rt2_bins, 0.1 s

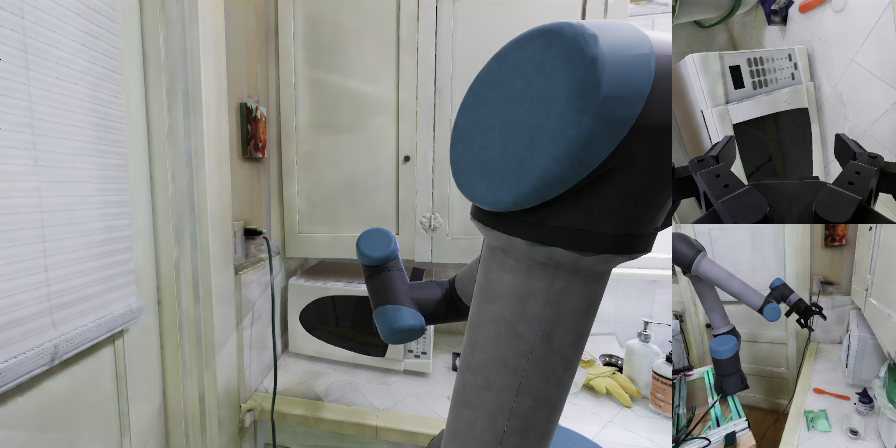R 438 -98 252, 49 -55 -67, -32 60 -73, 85. Camera -155 427 539, 84 -53 -10, -53 -85 0

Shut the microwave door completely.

1 128 128 128 128 128 128 0
